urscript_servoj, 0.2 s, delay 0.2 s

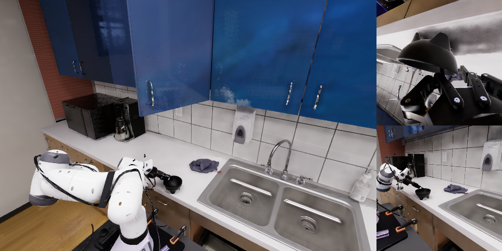R joints -53 -75 122 -151 46 167 54, 431 137 57, 65 -54 -53, 47 84 -27, 40. Camera -357 -499 880, 78 48 -41, 53 -85 0
servoj([-0.9241, -1.3160, 2.1294, -2.6388, 0.7953, 2.9117, 0.9391])
rq_move(139)

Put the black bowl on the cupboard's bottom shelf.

servoj([-0.9418, -1.3291, 2.1404, -2.6284, 0.8009, 2.9359, 0.9405])
rq_move(151)
